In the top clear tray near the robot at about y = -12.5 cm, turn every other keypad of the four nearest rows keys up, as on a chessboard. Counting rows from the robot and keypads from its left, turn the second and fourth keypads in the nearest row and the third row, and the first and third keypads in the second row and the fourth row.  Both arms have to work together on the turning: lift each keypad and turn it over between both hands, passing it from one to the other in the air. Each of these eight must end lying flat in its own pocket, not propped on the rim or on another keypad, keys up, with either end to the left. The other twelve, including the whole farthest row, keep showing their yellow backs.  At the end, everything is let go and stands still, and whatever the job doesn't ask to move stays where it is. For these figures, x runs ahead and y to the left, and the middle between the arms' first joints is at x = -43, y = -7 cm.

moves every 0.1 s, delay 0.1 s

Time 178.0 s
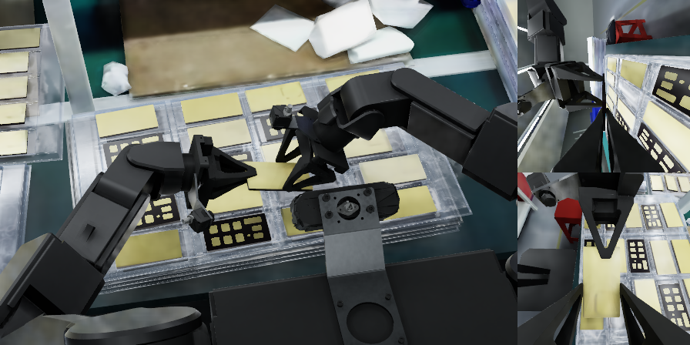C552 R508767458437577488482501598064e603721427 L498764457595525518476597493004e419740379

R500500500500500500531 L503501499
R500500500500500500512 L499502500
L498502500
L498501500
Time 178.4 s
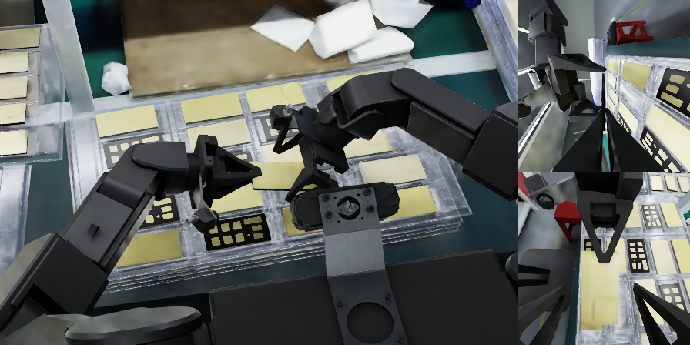C552 R508767458437577488482501598095e603721427 L500764457595525517476597494004e420740380

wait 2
R501500500 L498501500479494497497
L498501500457489493497
R502500500 L500494500454488491497
R503499501 L501488505456486490497
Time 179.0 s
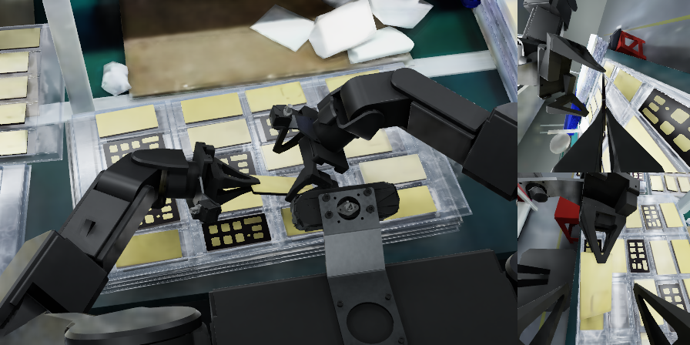C552 R508767458437577488482501598095e603721427 L498768455595528516486580442004e421741380

R503499501 L504487506456486489497
R504500502500500499500 L504492505454486489497
R505501502 L499496507453485490497
R504500502 L498497508452484488497
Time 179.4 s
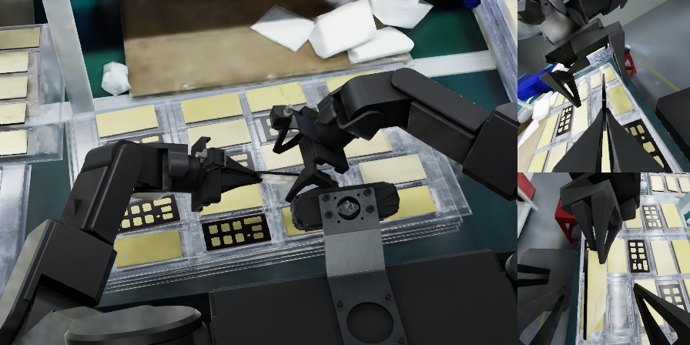C552 R508767458437577487481501598095e603721427 L500763456594531515508525403004e427744382

R504500502 L500503506451482486497e504505498
R503501502 L497514501444483488497e475486496
R501502500 L492523492437488493497e467483492
R500503500 L492521489438490495497e476492487
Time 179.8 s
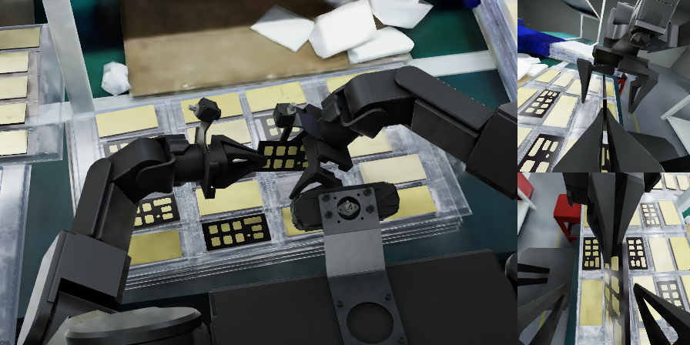C552 R509766459437577488482500598095e604720427 L500761461595521521529450418004e431747381

R500503500 L500512486448492495497
R500503500 L505498489453489490497
R500503500 L504498490455490491497
R500503500 L500496493455489490497
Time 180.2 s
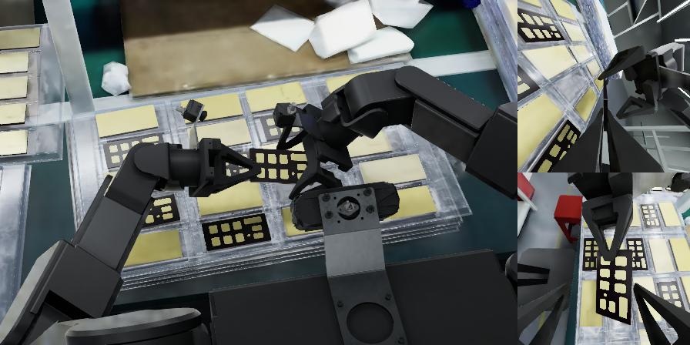C552 R509766459437577488482500598095e604720427 L500765459595526517529406484004e426746378

R500503500 L499496496475493495497
R500502500 L498494497497499499497e501505494
R499502499 L495497499e501505494
L498499499
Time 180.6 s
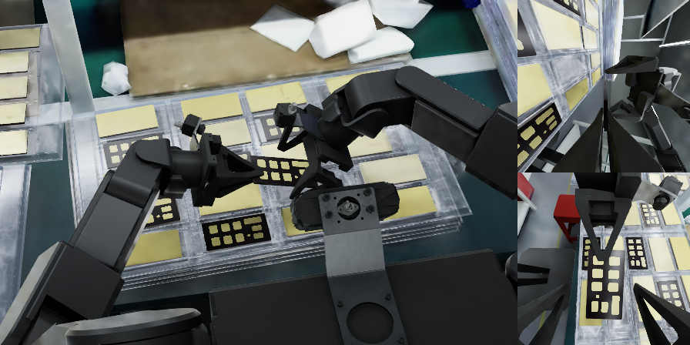C552 R509767459437577488482501598095e603721427 L499764458595527517527404506004e425747377

L500501498
L500501498
hold
hold
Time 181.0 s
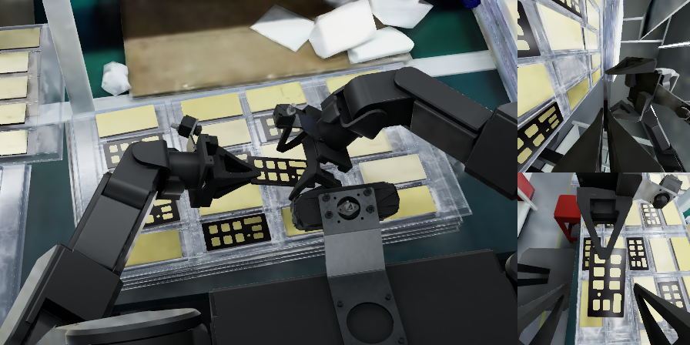C552 R509767459437577488482501598095e603721427 L499765458595527517526404506004e425747377

hold
hold
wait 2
R502501502500501498480
R504503504500502497480
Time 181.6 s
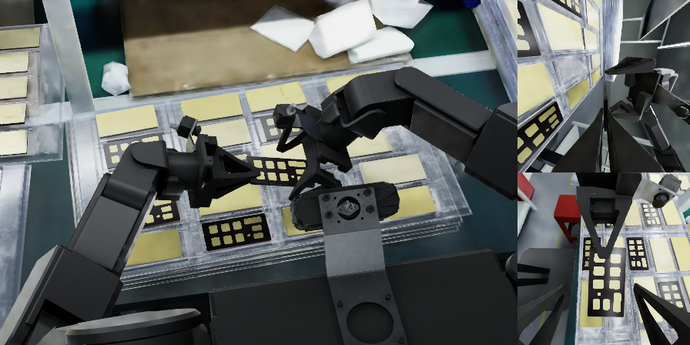C552 R509767459438577488483501598086e603721427 L499765458595527517526404506004e425747376

R505504505500502496490
R505504506501502495500
R503501504501502497500
R500498502
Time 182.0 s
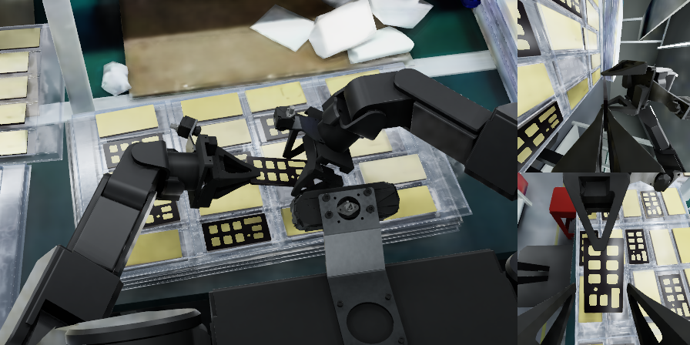C552 R511770461441580491486501599075e603721427 L499765458595527517526404506004e425747376

R500497500
R500497500
R500497500
R500497500
R500497500
R500498501
R500498501
R500498500
hold
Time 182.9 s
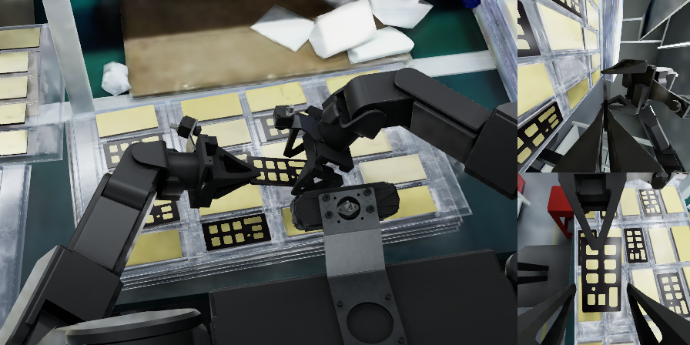C552 R511769461442581491486501599075e603720427 L499765458595527517526404506004e425747376

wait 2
R498498499499499502491
R496496499499500503491
R498498502500501502474
R499499502500500501479
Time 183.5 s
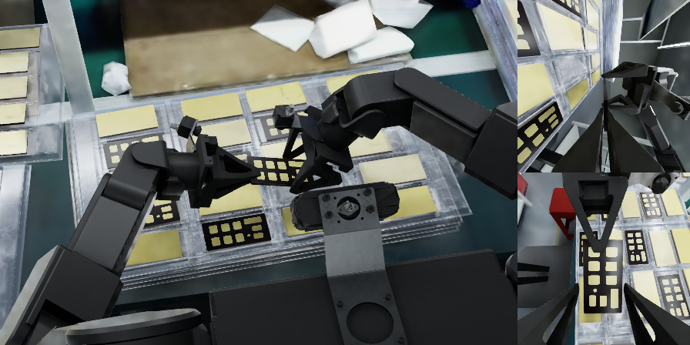C552 R510769461440580490486501599054e603720427 L499765458595527517526404506004e425747376

R500499501500500501490
R500499501500500501493
R500499501500501501493
R500499501500501501493
L500500500500499500533
L500500500500499500533
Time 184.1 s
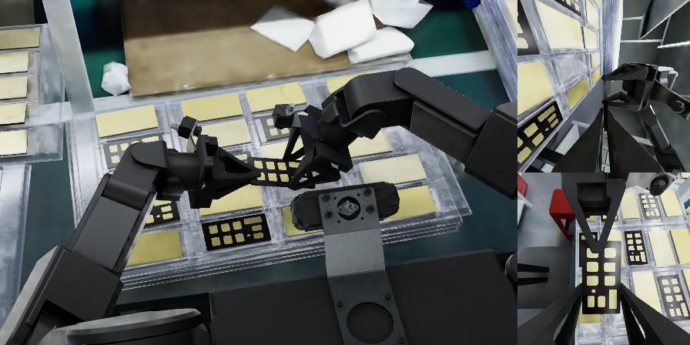C552 R510769461440579490486501599053e603720427 L499765458595527517526404506021e425747376

L500500499500501499525
L499500500500500500506
L499501501
hold
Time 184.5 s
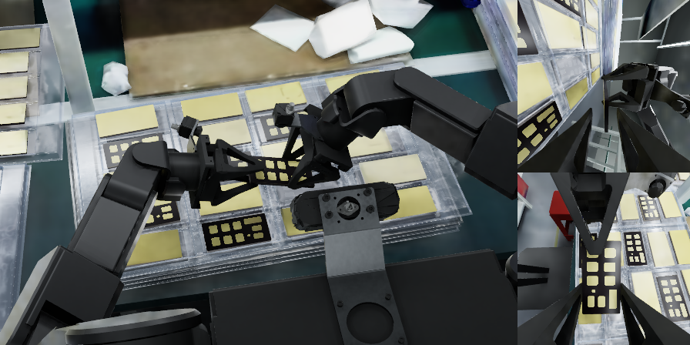C552 R510768461439579490486501599053e603720427 L499765458595526517526404506036e425747376

hold
L492499499
L486497498
R508502502500499498490 L479496497
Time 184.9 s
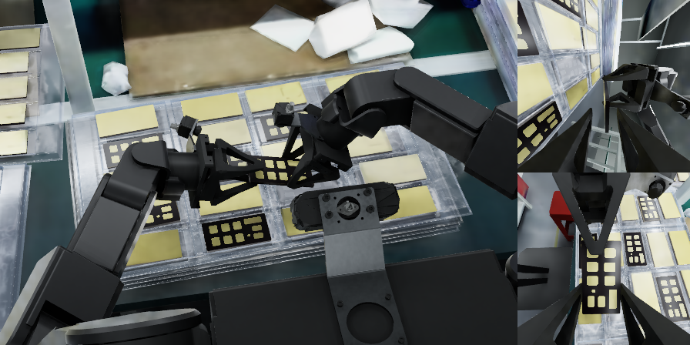C552 R510768461439579490486501599053e603720427 L499764457595526517525403506036e424747376

R516503504 L473496496500500501500
R523508517502499492490 L472498497
R531515527504500487490 L476498498501500501500
R521509525503502491490 L485499499
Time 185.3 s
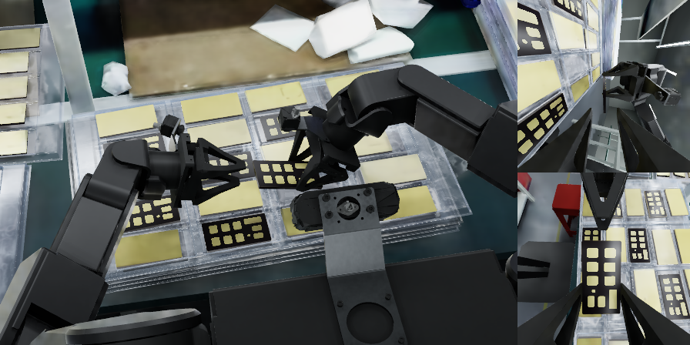C552 R517770465446584491482499598052e603718428 L491762456595526515525403504036e421746374

R515513522501500491490 L490502501
R517522523502498487490 L493501500
R512517524502501489490 L493501500
R506516514501501494490 L493501500
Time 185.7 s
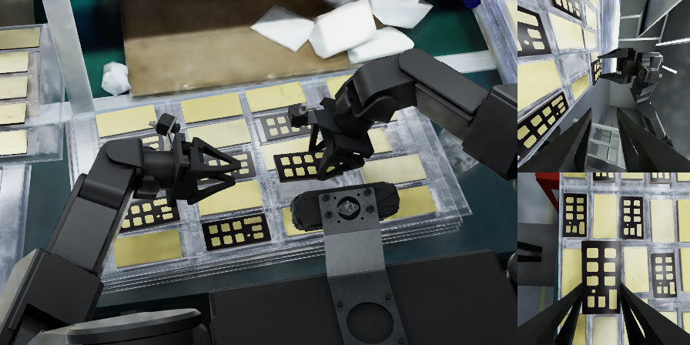C552 R522776472457590493480498598052e599715431 L491762456595526515525403504036e421745373

R505520509501500495490 L493501501
R505520505499500495490 L495501501
R503517500499500496490 L497501501
R503516498 L498501501
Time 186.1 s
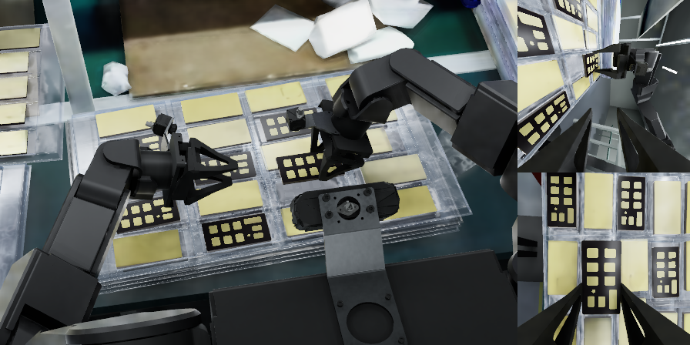C552 R523781474461592494479498598052e596715432 L490762456595526516526403504036e420745373

R503514497 L498501500
R503515495
R503515496
R502514497
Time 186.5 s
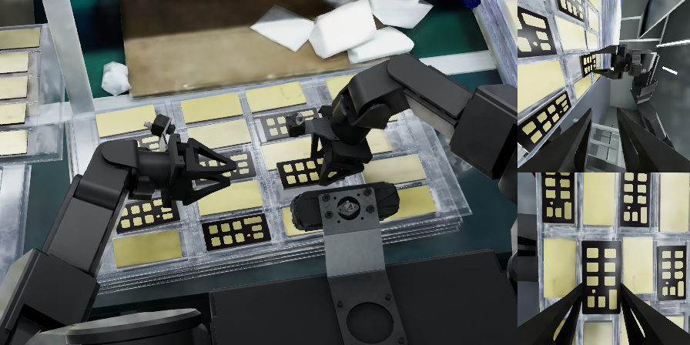C552 R523784473461592494479497598052e596716432 L489762456595526516526404505036e420745373

R502513496
R502512496
R502512496
R502509497
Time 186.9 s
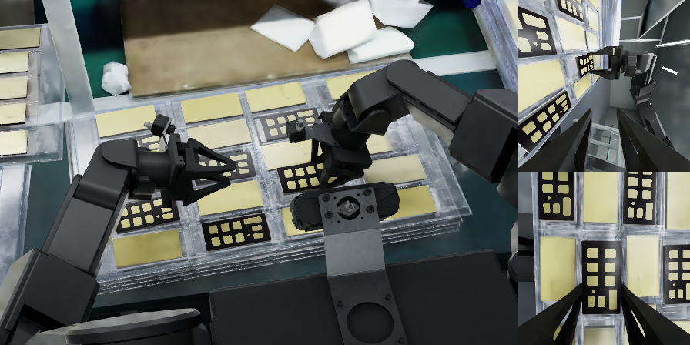C552 R523786473461592494479497598052e596717431 L489762456595526516526404505036e420745373

R502507498
R502507498
R502506498
R502506498
R502506498
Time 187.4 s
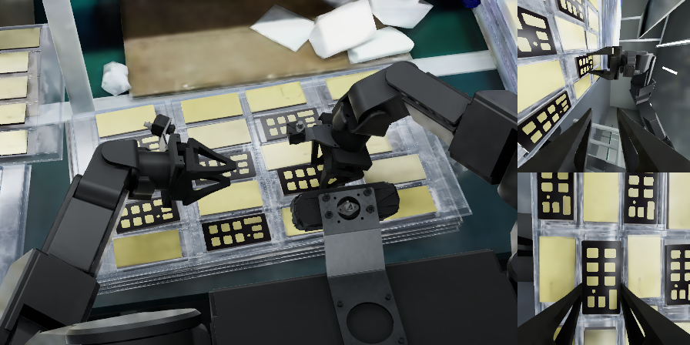C552 R523786472461592494479498598052e595717431 L489762456595526516526404505036e420745373

R501505499
R501503499
hold
hold
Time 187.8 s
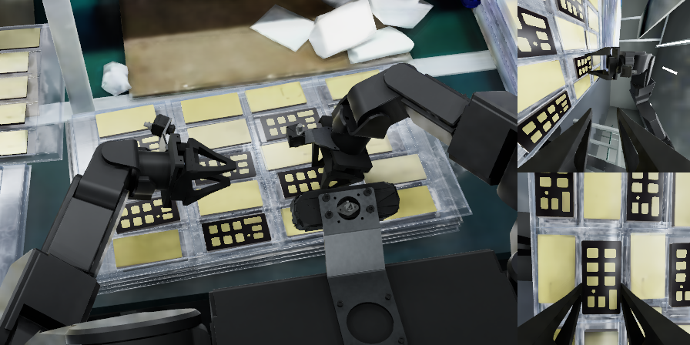C552 R524788472462592494479498598052e595718431 L489762456595526516526404505036e420745373

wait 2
R500502500
R500504499
R500503499500500500514
R500502499500500500507
hold
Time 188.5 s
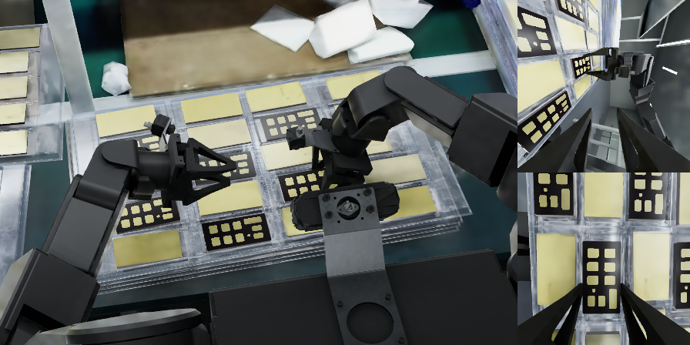C552 R524789472462592493479499598061e595718431 L489762456595526516526404505036e420745373

hold
hold
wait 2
R491495498499500506500
R483491496498499512500
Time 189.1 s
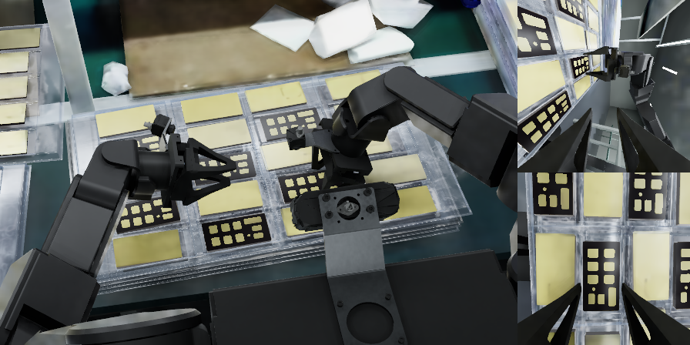C552 R522788472459591493479498598059e595718431 L489762456595526516526404505036e420745373

R488487500499500508500
R494481505
R496474508500501503500
R499470510501501503500
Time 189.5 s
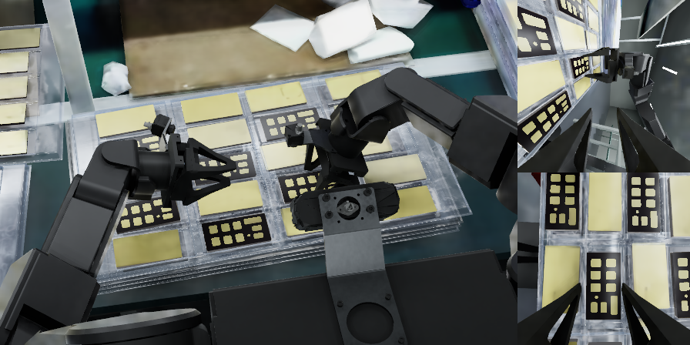C552 R520786470455588490480501598059e595718431 L489762456595526516526404505036e420745373

R507471525502502504510
R513477534502503505510
R518486536501506501506
R518491535500506501500
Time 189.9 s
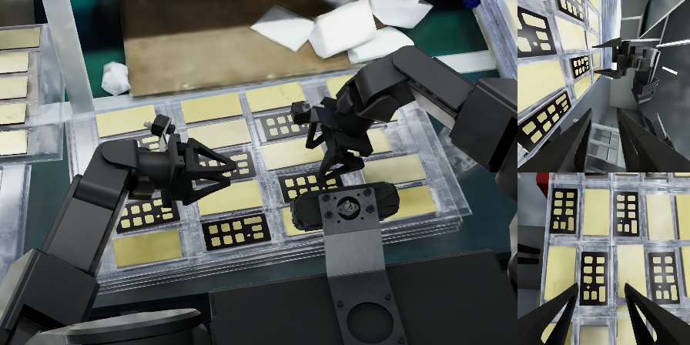C552 R524780478451587491482500598068e593713433 L489762456595526516526404505036e420745373

R513493534500504503500
R512492534499505503500
R515498530500505501500
R514505524500505499500
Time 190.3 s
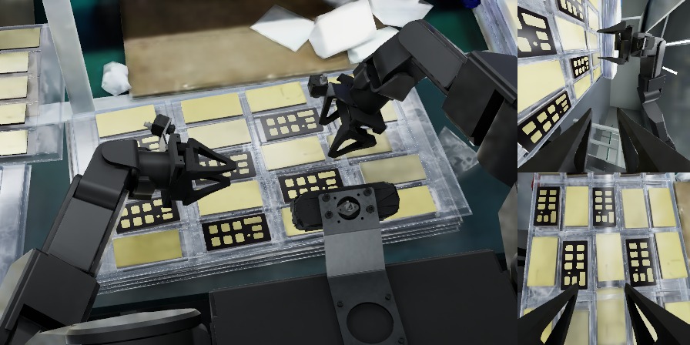C552 R528778489446584492484499599068e585706437 L489762456595526516526404505036e420745373

R511507517499504499500
R507506510500503499500
R505505505501502498500
R503504501
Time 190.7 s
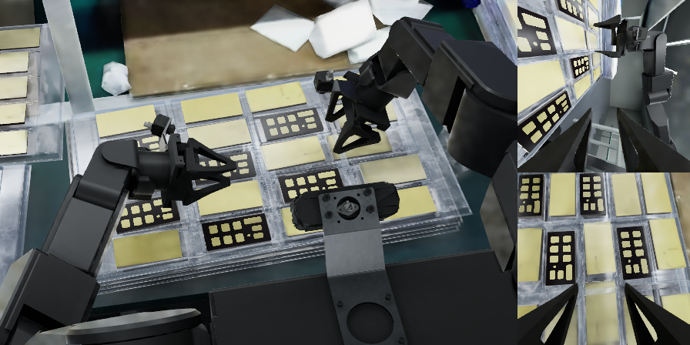C552 R529782492446584493487500599068e576703439 L489762456595526516526404505036e420745373

R504503500
R504506499500501499494
R503508498500501500494
R503507498
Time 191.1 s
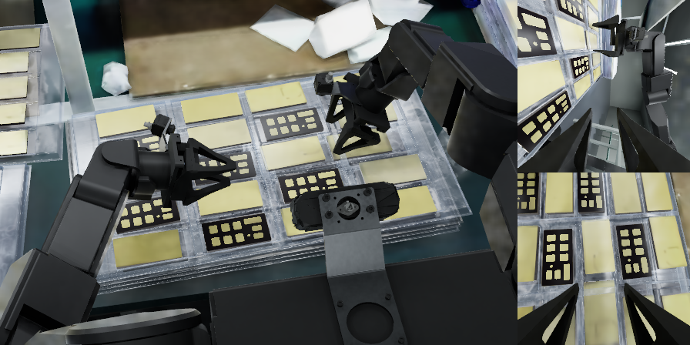C552 R530785492447585494487499599062e576704439 L489762456595526516526404505036e420745373

R503504499
R503501500
R504500501
R503500500
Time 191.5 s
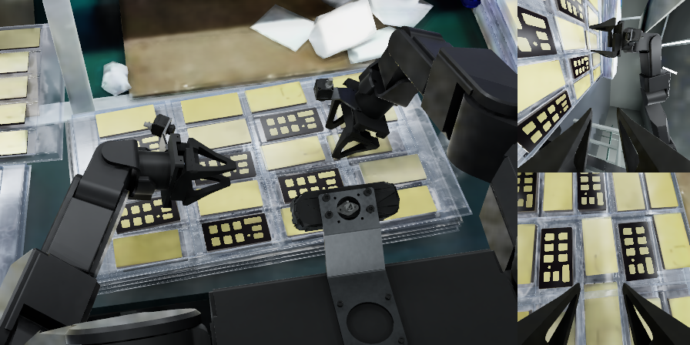C552 R529786492446584494487500599062e576705438 L489762456595526516526404505036e420745373

R503499501
R503499501
R503499501
R503499501
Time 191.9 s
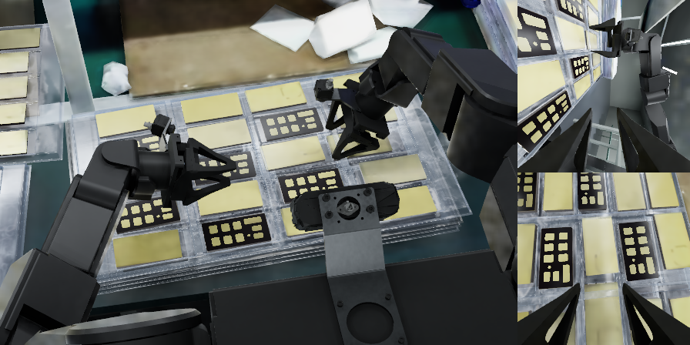C552 R529786491446584493487500599062e576705438 L489762456595526516526404505036e420745373

R503499501
hold
hold
R498499500
